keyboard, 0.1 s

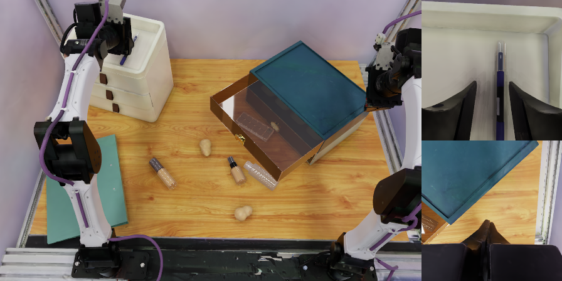R 408 693 511, 4 88 48, 100 0 -8, 0. L -257 688 748, 21 47 86, 97 1 -24, 39. Camera 960, 0 86 51, 100 0 0

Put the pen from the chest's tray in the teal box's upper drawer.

L> x7
